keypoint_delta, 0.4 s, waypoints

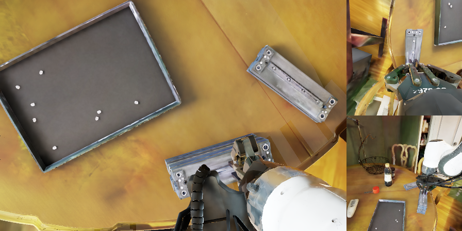R 192 587 -143, 0 100 0, -27 0 96, 15. Camera 681, 15 98 -9, 99 -15 0

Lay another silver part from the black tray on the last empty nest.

R498478502498501504501500495
